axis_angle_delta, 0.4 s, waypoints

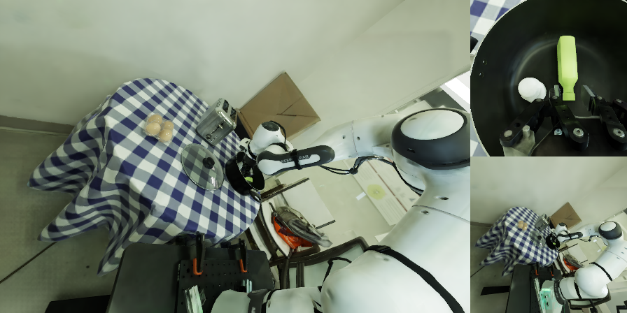R 549 -189 63, 4 -54 -84, -100 -5 -2, 38. Camera 74 422 461, 64 -63 -45, -15 -67 73

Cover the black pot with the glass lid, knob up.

position: -0.6 3.3 9.8; rotation: 0.83 0.06 -0.55 5.6; gripper: 4.7
